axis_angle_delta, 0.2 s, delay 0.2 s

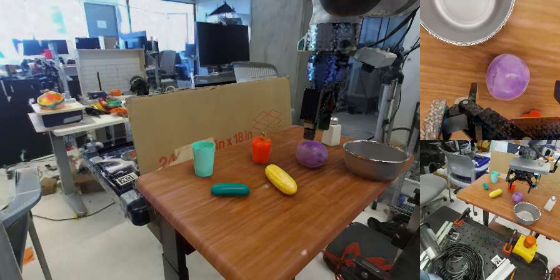R 543 -47 77, 0 1 -100, -23 97 1, 88. Camera 275 431 253, 76 -55 -35, -59 -81 -1

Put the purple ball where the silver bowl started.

position: 0.7 -0.2 -0.6; rotation: -0.88 0.36 -0.32 1.2; gripper: 8.8
